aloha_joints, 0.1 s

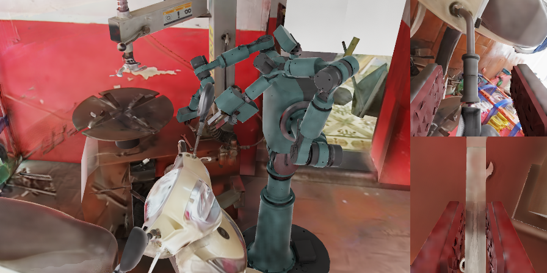R joints -16 105 41 92 141 24 -50, 373 -610 -57, 18 -44 -88, -90 -42 2, 11. L joints -99 78 40 -124 48 -46 -6, 317 182 440, 71 -4 -70, 67 34 66, 36. Camera 492 1561 1334, -8 -82 -56, -99 10 0
[-1.720, 1.369, 0.695, -2.166, 0.831, -0.812, -0.106, 0.42, -0.278, 1.840, 0.711, 1.611, 2.461, 0.425, -0.876, 0.13]

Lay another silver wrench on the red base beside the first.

[-1.720, 1.369, 0.695, -2.166, 0.831, -0.812, -0.106, 0.42, -0.359, 1.763, 0.797, 1.392, 2.362, 0.241, -0.732, 0.00]
